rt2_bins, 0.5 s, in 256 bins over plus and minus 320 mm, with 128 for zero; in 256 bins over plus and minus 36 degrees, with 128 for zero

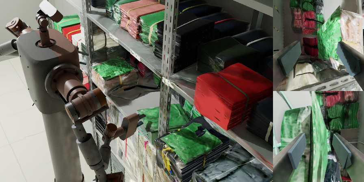R 438 -121 122, 93 30 -20, 23 -8 97, 45. L 378 478 244, 84 -44 -32, -34 4 -94, 60. Camera -386 -1361 1378, 44 69 -58, 84 -54 0

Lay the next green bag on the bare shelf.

0 131 128 132 130 130 129 255 128 128 128 128 128 128 60
